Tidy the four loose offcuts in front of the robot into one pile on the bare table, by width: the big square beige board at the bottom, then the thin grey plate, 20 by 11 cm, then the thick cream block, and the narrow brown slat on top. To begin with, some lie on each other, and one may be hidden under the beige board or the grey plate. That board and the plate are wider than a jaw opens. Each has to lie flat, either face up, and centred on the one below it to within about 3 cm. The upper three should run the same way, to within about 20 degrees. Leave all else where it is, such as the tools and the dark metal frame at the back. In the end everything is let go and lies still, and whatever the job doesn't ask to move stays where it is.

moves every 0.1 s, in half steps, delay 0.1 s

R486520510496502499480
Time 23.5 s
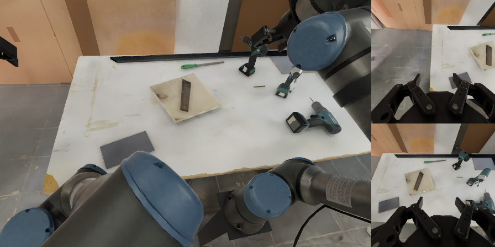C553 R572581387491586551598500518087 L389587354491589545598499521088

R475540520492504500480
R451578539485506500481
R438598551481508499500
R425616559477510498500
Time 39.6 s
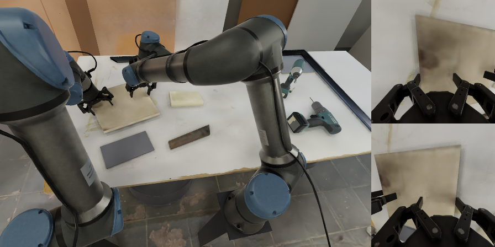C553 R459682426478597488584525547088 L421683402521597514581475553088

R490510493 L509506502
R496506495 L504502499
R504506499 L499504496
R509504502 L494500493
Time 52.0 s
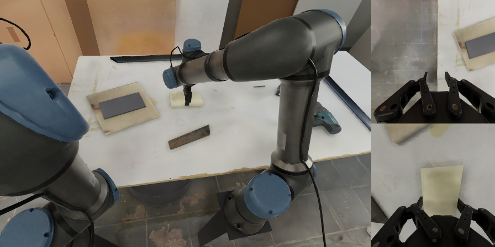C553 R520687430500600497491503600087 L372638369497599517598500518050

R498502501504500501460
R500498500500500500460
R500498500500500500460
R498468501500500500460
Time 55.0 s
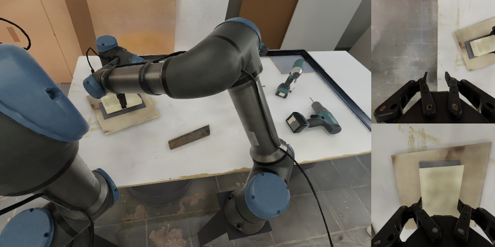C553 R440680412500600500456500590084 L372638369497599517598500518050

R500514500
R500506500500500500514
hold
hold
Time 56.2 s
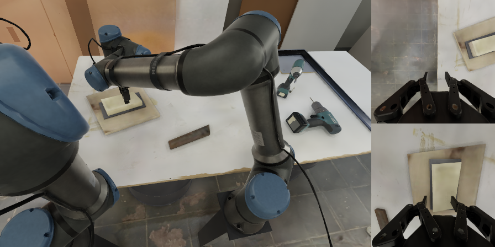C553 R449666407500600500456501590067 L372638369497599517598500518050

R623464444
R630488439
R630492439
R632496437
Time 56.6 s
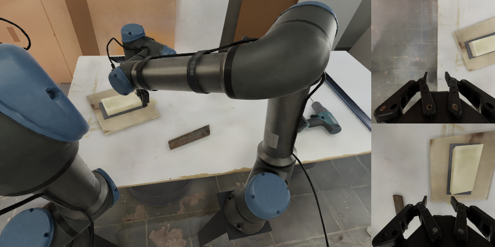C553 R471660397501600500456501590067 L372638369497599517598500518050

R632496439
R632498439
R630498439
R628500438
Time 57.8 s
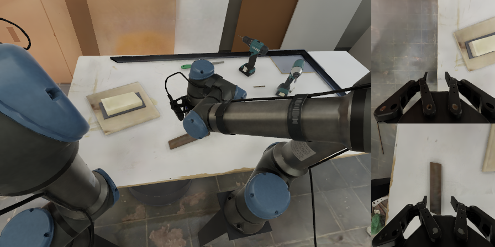C553 R524672372500600500456500590067 L372638369497599517598500518050

R513554494
R507530496
R506514498
hold
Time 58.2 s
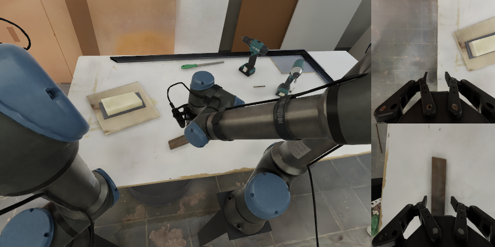C553 R526680371500600500456500590067 L372638369497599517598500518050

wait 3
R495504497
R490508495
R490514495
R495518497
R498522499
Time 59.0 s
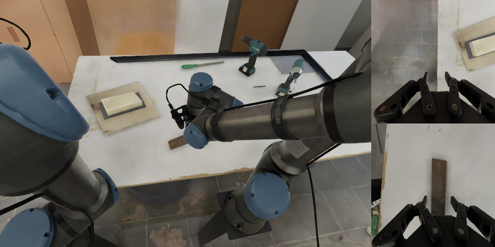C553 R525682370500600500456500590067 L372638369497599517598500518050

R498524501
R500520500
R500518500
R500510500500498500460
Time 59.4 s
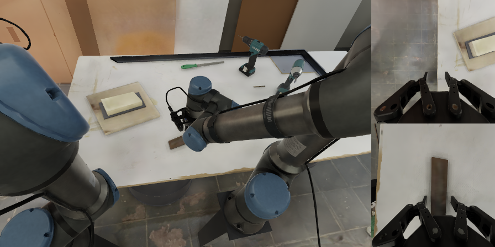C553 R525686370500600500456500590067 L372638369497599517598500518050

R500506500500498500460
R500500500500498500460
R500500500500500500460
R500500500500500500460
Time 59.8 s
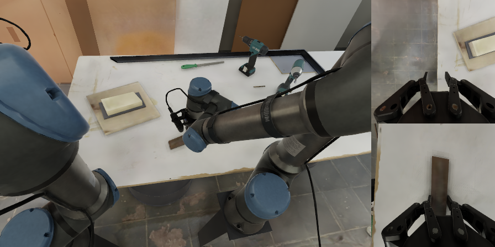C553 R525687370500600500455500589045 L372638369497599517598500518050

R500500500500500500460
R494472502500500500460
R489444505
R447424526
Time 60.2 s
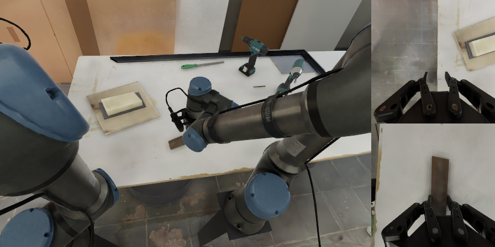C553 R525684370501600500455501589045 L372638369497599517598500518050

R412430542
R383438557
R381444557
R376454561
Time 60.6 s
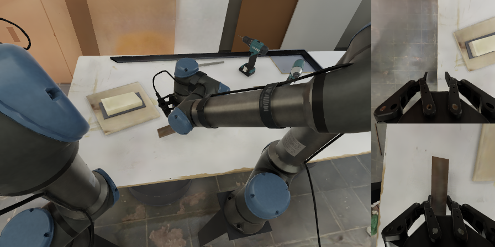C553 R510672378500600500455500589045 L372638369497599517598500518050

R372462560
R370478563
R368486563
R368498563
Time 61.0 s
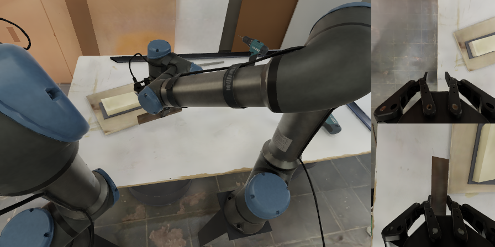C553 R487666389500600500455500589045 L372638369497599517598500518050

R368504563
R368508563
R366510564
R370510561
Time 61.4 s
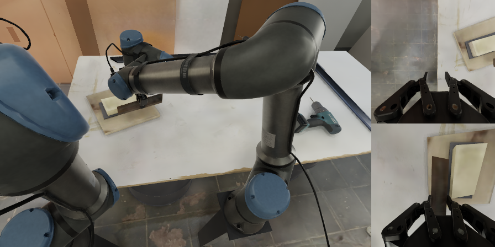C553 R463666401500600500455500589045 L372638369497599517598500518050

R374510560
R401510545
R425512534
R465510514
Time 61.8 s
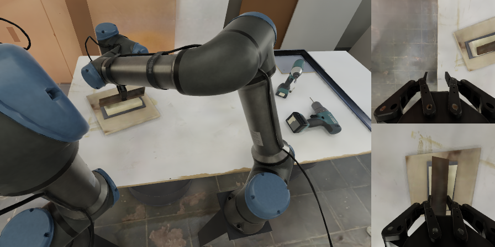C553 R443667411500600500455500589045 L372638369497599517598500518050

R483506507
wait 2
R499508498
R499516498
R499524498
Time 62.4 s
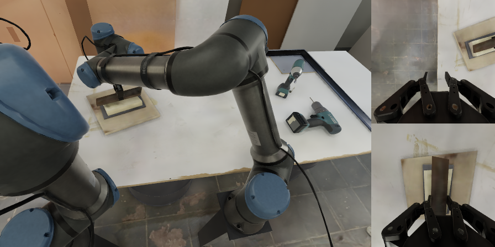C553 R439669412500600500455500589045 L372638369497599517598500518050

R500526500
R500520500
R500514500
R500506500500502500524
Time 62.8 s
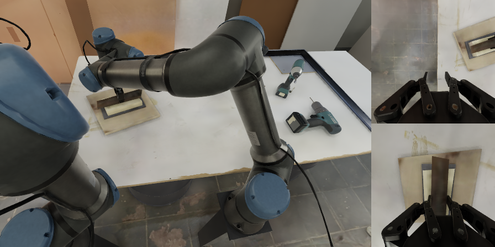C553 R439673412500600500455500589045 L372638369497599517598500518050

R500504500500502500524
R500500500500502500524
R500500500500500500517
R500476500
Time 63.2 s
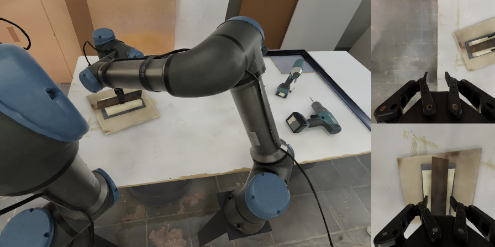C553 R439673412500600500456500590066 L372638369497599517598500518050

R500452500
R504410499
R506386498
R541382490
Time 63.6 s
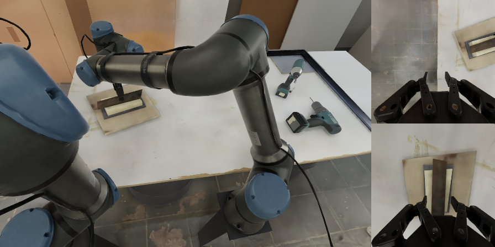C553 R440664412501600500456501590068 L372638369497599517598500518050

R572394483
R607414475
R614424475
R621432473
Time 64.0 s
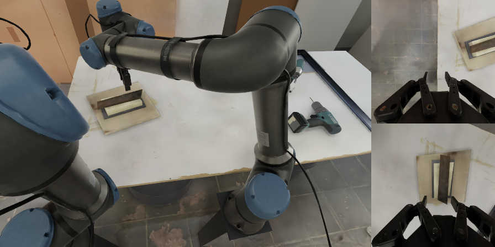C553 R453647409501600500455500590068 L372638369497599517598500518050

R621432473
R611436474
R602442477
R570458484
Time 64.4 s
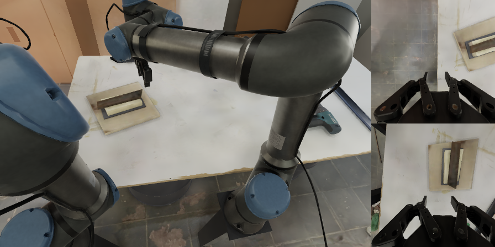C553 R474635404500600500455500590068 L372638369497599517598500518050

R549472488
R519488494
R510492497
R502496501
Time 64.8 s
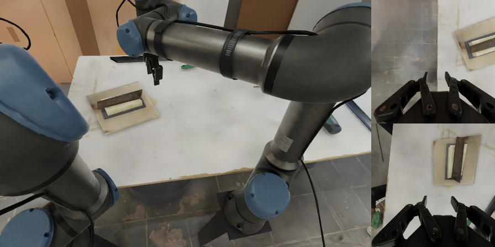C553 R482631402500600500456500590068 L372638369497599517598500518050

hold
hold
hold
hold
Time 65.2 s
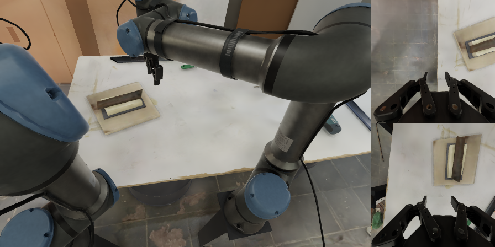C553 R482631402500600500455500590068 L372638369497599517598500518050

hold
hold
hold
hold
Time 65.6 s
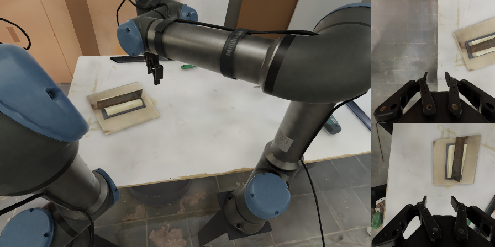C553 R482631402500600500456500590068 L372638369497599517598500518050

hold
hold
hold
hold
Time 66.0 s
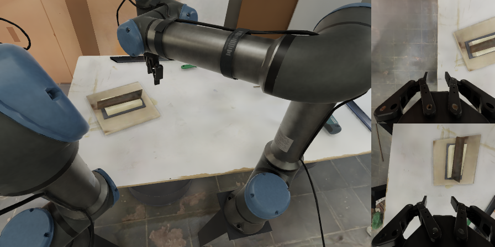C553 R482631402500600500456500590068 L372638369497599517598500518050

done
